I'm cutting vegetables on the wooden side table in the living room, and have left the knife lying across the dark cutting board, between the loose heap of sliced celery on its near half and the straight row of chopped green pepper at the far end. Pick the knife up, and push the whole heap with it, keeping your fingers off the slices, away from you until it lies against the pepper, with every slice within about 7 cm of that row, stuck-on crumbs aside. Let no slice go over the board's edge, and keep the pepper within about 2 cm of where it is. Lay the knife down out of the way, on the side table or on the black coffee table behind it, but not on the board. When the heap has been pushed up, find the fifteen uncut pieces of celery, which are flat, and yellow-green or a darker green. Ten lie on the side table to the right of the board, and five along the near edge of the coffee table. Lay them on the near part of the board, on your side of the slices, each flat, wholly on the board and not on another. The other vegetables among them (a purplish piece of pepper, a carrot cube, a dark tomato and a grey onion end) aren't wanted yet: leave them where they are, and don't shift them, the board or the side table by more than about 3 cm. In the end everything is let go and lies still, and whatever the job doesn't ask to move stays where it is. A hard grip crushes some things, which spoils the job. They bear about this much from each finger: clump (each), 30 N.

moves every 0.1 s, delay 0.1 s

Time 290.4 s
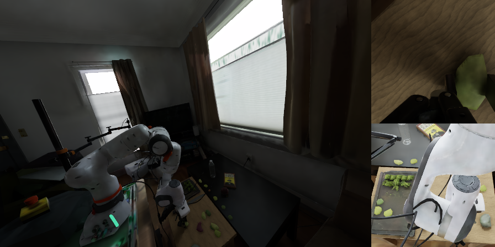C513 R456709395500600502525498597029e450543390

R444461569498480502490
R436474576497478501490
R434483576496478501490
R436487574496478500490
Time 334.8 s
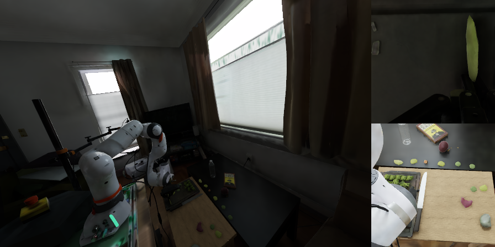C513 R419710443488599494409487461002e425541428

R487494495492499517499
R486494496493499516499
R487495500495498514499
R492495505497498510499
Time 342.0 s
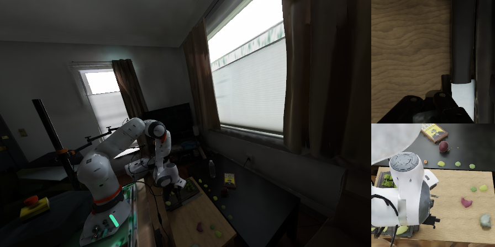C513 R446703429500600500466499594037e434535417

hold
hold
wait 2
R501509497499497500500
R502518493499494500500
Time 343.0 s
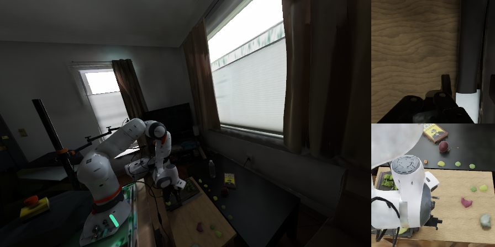C513 R445706427498600499462500593037e435537417

R509516496
R509513496
R510513495
R510513495
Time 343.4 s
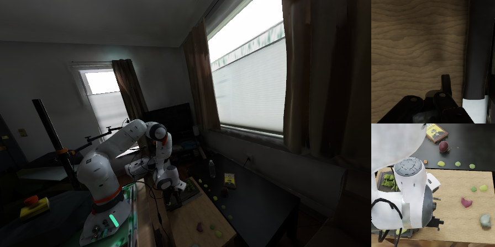C513 R445708425498600498462501593037e436539417

R510513493
R511513492
R511512490
R511512490
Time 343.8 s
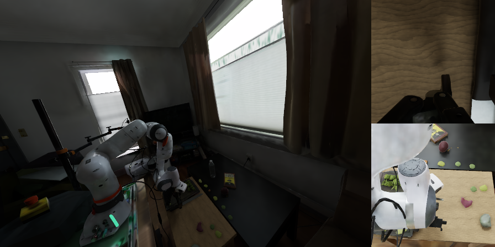C513 R447708423498600498462501593037e437540415

R510511493
R508510496
R506510499
R505510500
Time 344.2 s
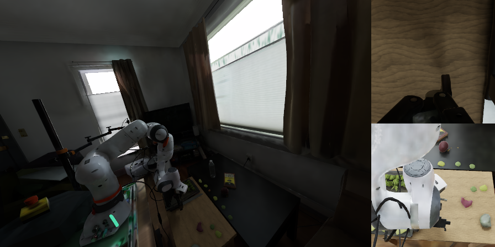C513 R448709421498600498462501593037e438540414

R505510501
R505510501
R505509500
R504507500
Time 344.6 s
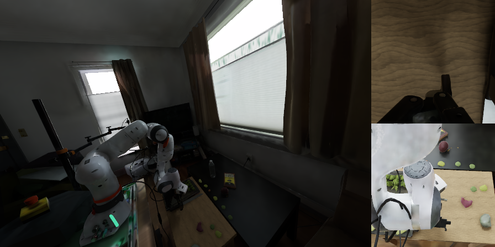C513 R448710421499600499461500592037e439541414

R503504500
R501501501
hold
hold
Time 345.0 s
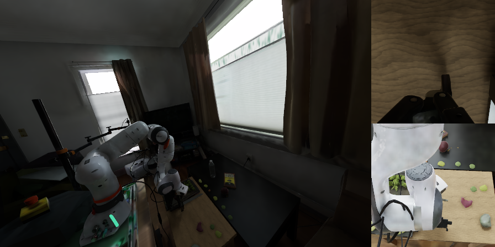C513 R449711420500600499460500592037e439543414

R499499502
R499499502
R499499502
R499499502
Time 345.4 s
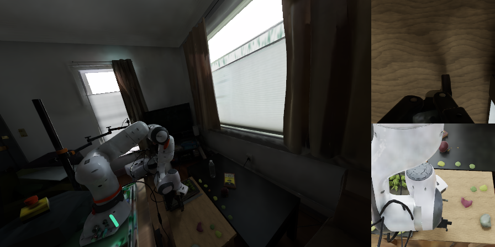C513 R449711420500600500461500592037e439543414

R499499502
R499499502
R499499502
R498496504
R497493506
R495493510
R493493513
R492496511
R494499506
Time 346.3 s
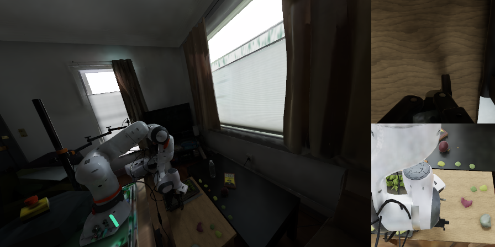C513 R448711424500600501461499592037e439543414

R497502500
R500504497
R500504495
R500504494
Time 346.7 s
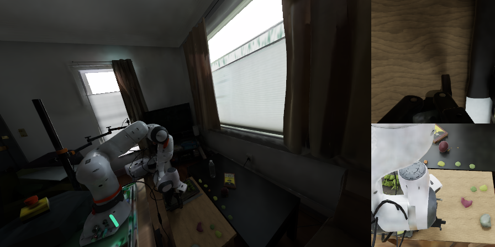C513 R447711426500600501461499592037e438543416

R500503494
R500502494
R500502494
R500502494
R500502494
R500502495
R500502495
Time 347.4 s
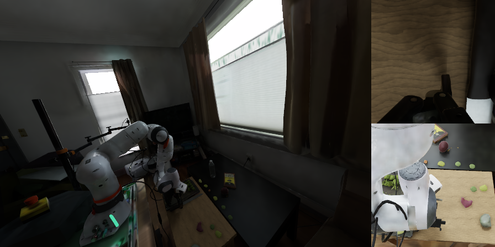C513 R447711426500600501461499592037e438543416

R500502495
R500502495
R500502495
R500502495
R501502494
R501503493
R502503492
R502503490
R503503488
R505503486
R506503483
R507503481
R507503479
R508503478
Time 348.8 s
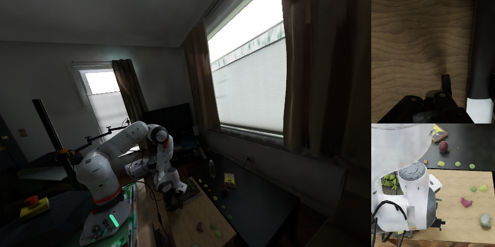C513 R448711425500600501462500592037e437543416

R507503479
R505503480
R503503483
R499503488
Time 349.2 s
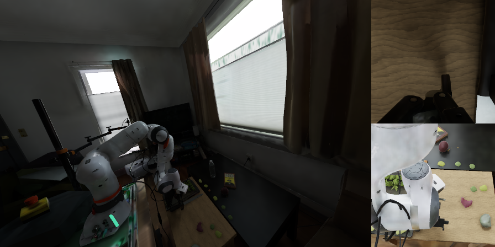C513 R450711422501600499463501593037e438543415

R497503491500497502500
R497503492500497502500
R496503492500498502500
R496503493
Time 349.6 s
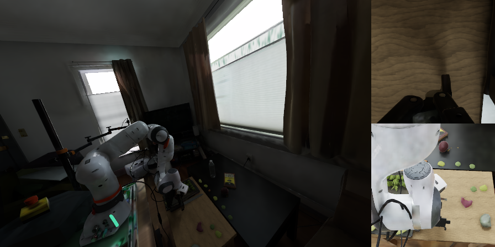C513 R450711421501600499462501593037e439543414

R496503494
R495503494
R495503494
R495503494
R495503495
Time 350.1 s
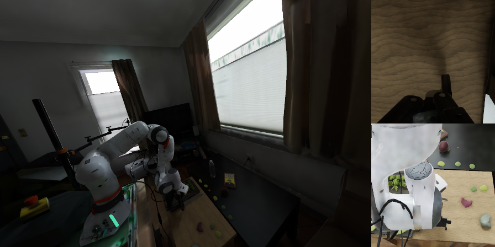C513 R451711421501600500462501592037e439543414

R495503495
R495503496
R495503496
R495503496
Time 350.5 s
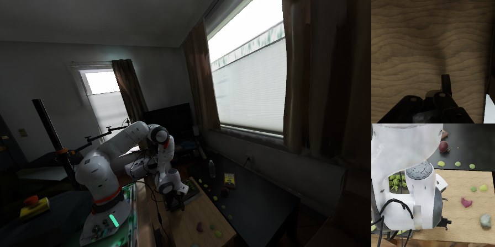C513 R451711421501600500462501592037e439543414

R495503496
R495503496
R495503496
R495503497
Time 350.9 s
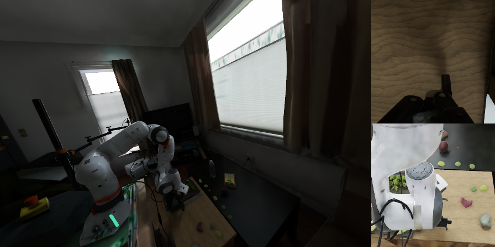C513 R451711421501600500462501592037e439543414

R495503497
R494503497
R494503497
R494503497
